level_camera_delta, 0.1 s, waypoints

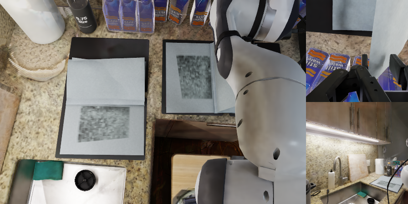R 332 688 473, 16 96 21, -99 16 1, 30. Camera 850, 2 96 28, 100 -2 0

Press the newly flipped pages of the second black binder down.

R537519513503499501499
